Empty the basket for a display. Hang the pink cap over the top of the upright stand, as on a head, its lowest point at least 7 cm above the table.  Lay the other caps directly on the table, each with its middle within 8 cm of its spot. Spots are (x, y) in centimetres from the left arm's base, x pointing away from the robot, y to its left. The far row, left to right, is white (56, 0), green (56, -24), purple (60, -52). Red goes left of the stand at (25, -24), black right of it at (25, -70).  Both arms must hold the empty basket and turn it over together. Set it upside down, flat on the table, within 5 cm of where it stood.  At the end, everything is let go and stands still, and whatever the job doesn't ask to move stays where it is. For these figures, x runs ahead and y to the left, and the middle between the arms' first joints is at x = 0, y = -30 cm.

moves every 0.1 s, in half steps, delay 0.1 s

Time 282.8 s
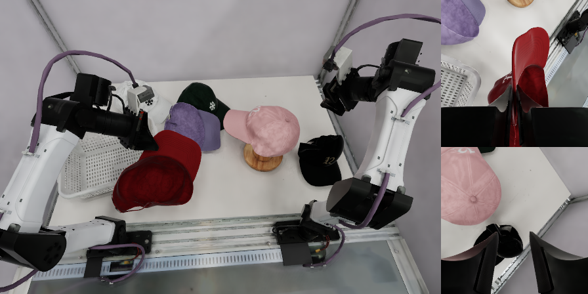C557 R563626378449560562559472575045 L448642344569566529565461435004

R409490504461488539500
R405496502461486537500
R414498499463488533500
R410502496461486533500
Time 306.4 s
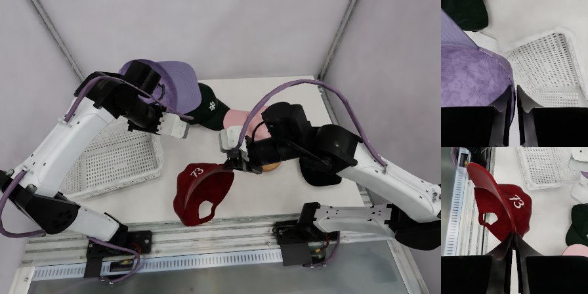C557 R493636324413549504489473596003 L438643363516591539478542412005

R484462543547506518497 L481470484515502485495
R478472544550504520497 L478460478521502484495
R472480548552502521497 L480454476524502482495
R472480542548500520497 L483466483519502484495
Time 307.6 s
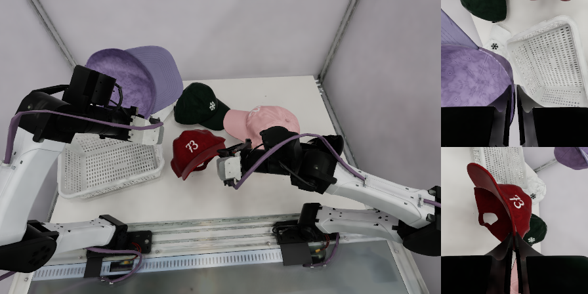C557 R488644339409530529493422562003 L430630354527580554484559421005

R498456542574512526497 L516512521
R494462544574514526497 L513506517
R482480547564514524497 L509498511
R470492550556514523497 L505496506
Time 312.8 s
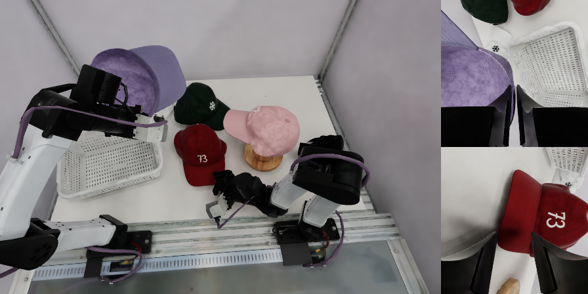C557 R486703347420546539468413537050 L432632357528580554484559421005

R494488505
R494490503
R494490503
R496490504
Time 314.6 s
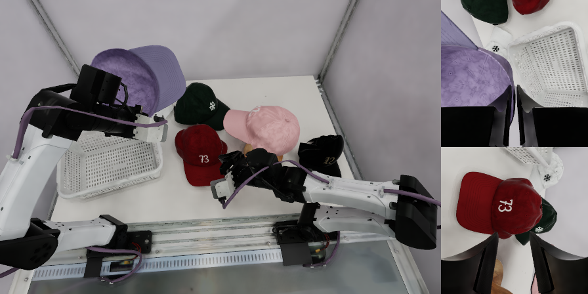C557 R490672347419545536480419555045 L432632357528580554485559421005

R482476504437502515500
R482468502436500517500
R484462501436500519500
R486458501436498519500
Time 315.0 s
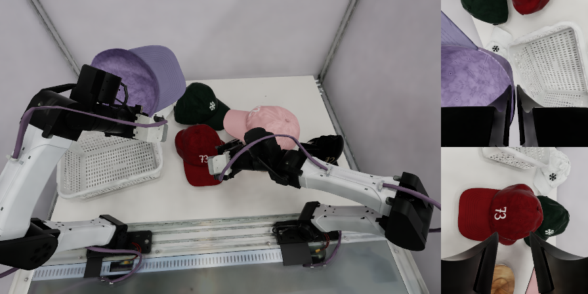C557 R487665351416544530490431572045 L432632357528580554485559421005

R490456501434498518500
R492456501434498518500
R494456501434498518500
R494456499434498518500
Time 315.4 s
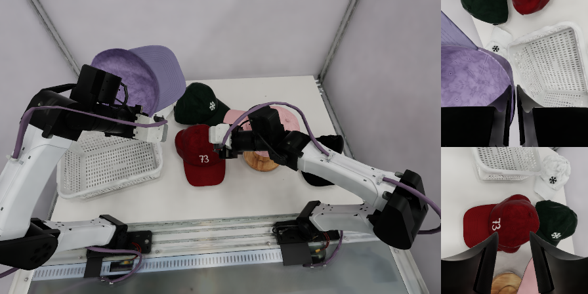C557 R485654355411539523500450586045 L432632357528580554485559421005

R494458499434498520500
R496458502434500520500
R496462504434500520500
R496462506434502520500
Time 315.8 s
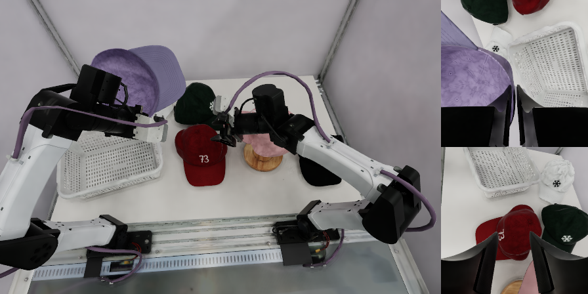C557 R484644359407533518509473596045 L432632357528580554485559421005

R493462507436502523500
R491464509436504523500
R489462515440504525500
R486458521441504527500
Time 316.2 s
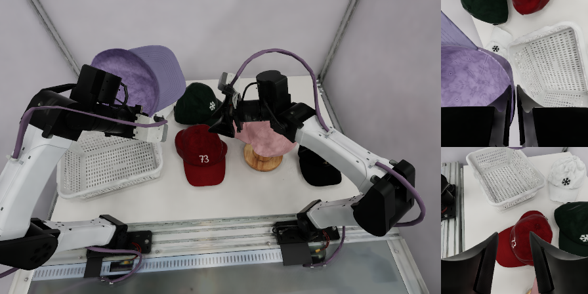C557 R483637362405527515515501599045 L432632357528580554485559421005

R484458523443506527500
R484458523445506529500
R484456523447506530500
R484456525447504530500
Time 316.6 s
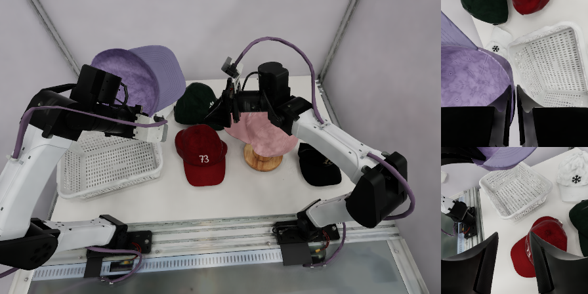C557 R480632365403518515519528594045 L432632357528580554485559421005

R486456527447504530500
R487456529447502530500
R492456527447502530500
R494452526449500530500
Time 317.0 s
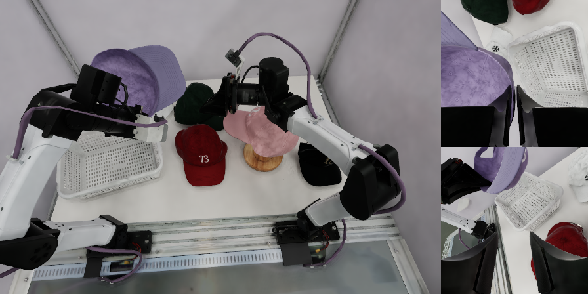C557 R478626369402509516518553583045 L432632357528580554485559421005

R496452524449498530500
R498452524449496530500
R500454524449494530500
R504454524449494530500
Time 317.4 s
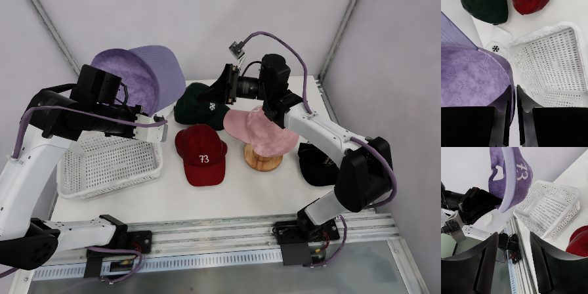C557 R476620372401499516510574567045 L432632357528580554485559421005

R504466518464494521500
R507476511479494514500
R505486506491496507500
R505494506
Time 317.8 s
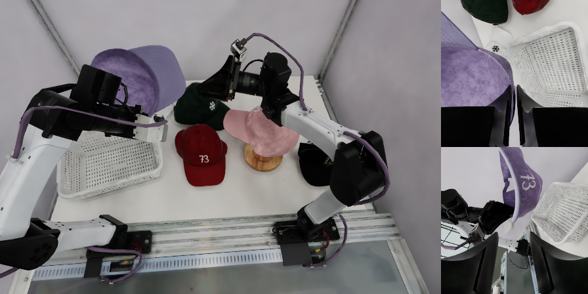C557 R476615374402491516501585553045 L432632357528580554485559421005

R505502508
R505504510
R505506510
R505508510
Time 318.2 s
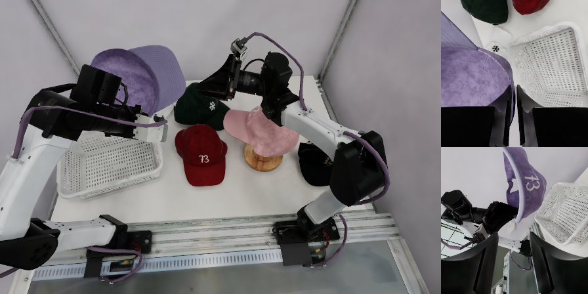C557 R476614374402490515499585552045 L432632357528580554485559421005

R505508510
R505508510
R505508510
R505508510
R505508510
R503506508
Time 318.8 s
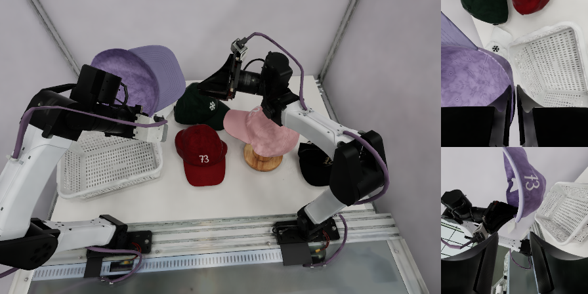C557 R477615374402490515499586552045 L432632357528580554485559421005

R502504502
hold
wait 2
R483498515502492504500
R467498531501484508500
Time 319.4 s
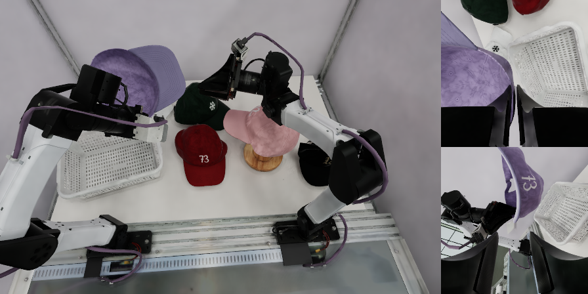C557 R477615375402490515499586552045 L432632357528580554485559421005

R448500540499482510500
R441506535497482508500
R443496513497486506500
R442480493501490506500
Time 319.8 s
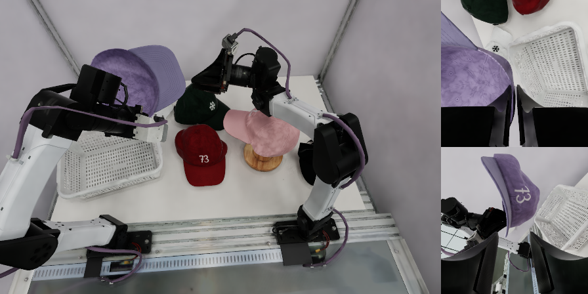C557 R471617384401487509493586551045 L432632357528580554485559421005

R449478484502492504500
R455484486
R462494497
R466504503494504499500
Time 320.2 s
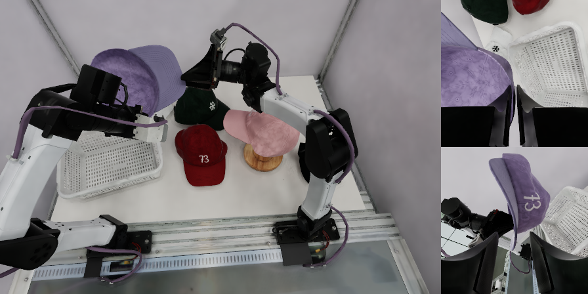C557 R464613382401484503488584553045 L432632357528580554485559421005

R466508503492504497500
R467508505492506497500
R467508505494504497500
R473510506494506497500
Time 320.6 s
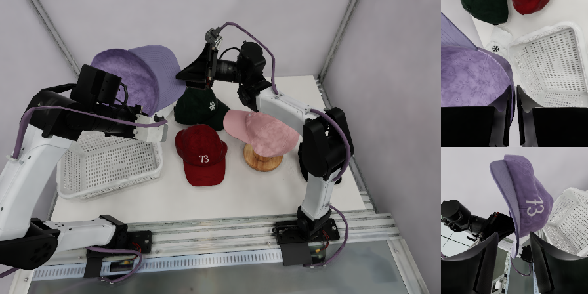C557 R461612381401484502487584553045 L432632357528580554485559421005

R475512506494506497500
R480512504492506495500
R482512504494504496500
R482510504494504496500
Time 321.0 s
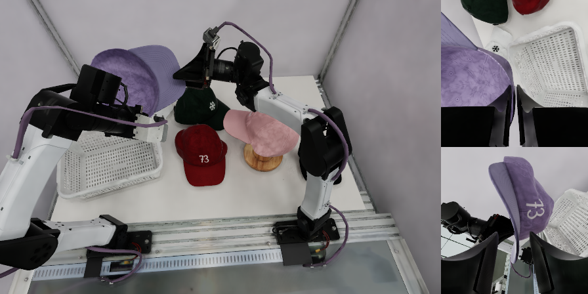C557 R459612382401484502487584553045 L432632357528580554485559421005

R482512504494504497460
R484514503494504497460
R484514503494504497467
R486510499494502497495
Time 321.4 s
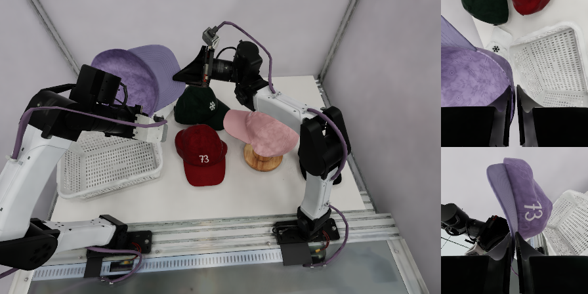C557 R459612382401484503488584554005 L432632356528579554485559421005

R486508499492502497495
R486508499492502497495
R486508499492502497495
R486508499492502497495
R486508499492502497495
R486508499492502497495
R488508499492502497495
R490506499494502497496
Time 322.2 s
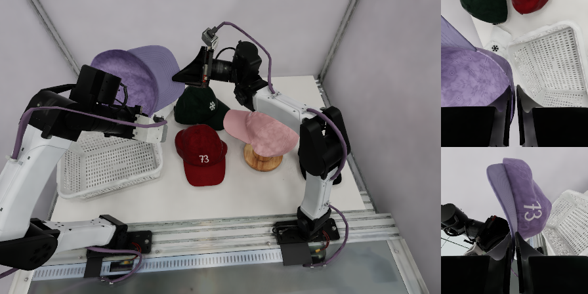C557 R458613382401484504489584554005 L431632356527580554485559420005

R492504499 L504500504
R494502499 L504498504
R494502497 L504498504
R494502497 L506498504
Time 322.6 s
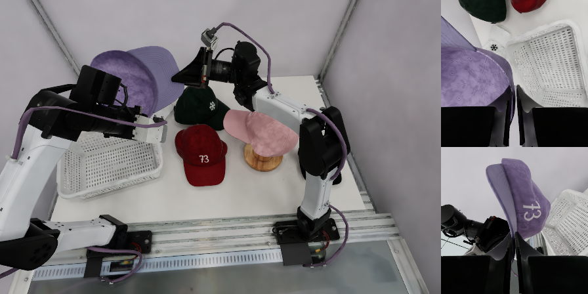C557 R458613382401485504490584553005 L431632356527580553485558420005

R494502497 L506498504
R494500497 L506498504
R494502497 L506498504
R496500498 L506498504
R496500498 L508498505
R496500498 L508498505
R496500498 L508498505
R496500498 L505498506
L505498506
L507498507
L510498505
L510498505
